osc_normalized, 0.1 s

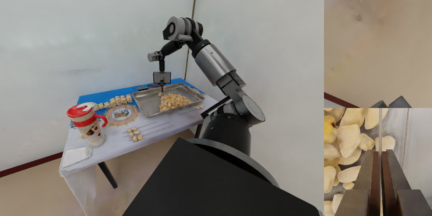R 606 -772 106, 0 -4 -100, 86 51 -2, 1. L 415 539 304, -2 -1 -100, -100 0 2, 74. Base. Head -55 36. Camera 105 -46 556, 46 -67 -59, -82 -57 0

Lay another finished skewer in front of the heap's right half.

[-0.170, -0.069, 0.001, -0.015, 0.001, -0.141, 1.00, 0.000, 0.000, 0.000, 0.000, 0.000, 0.000, -1.00, 0.000, 0.000, 0.000, 0.000, 0.000]
